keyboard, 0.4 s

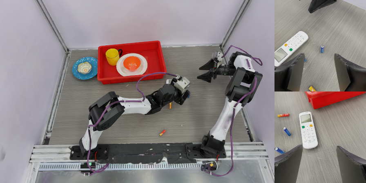R 344 829 605, -92 24 30, 31 1 95, 65. L 225 815 471, 79 24 57, 59 -1 -81, 59. Camera 947, -3 86 50, 100 4 0

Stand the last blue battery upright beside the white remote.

L> a1 f1
